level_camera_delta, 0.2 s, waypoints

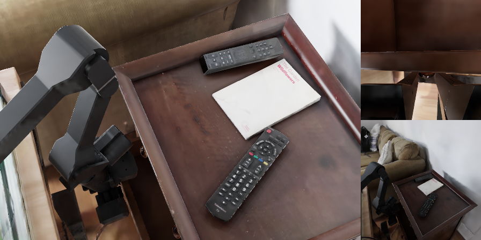R -159 960 421, 15 96 24, 35 18 -92, 20. Camera 1013, 0 85 53, 100 0 0

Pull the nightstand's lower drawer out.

R491500496490499503480
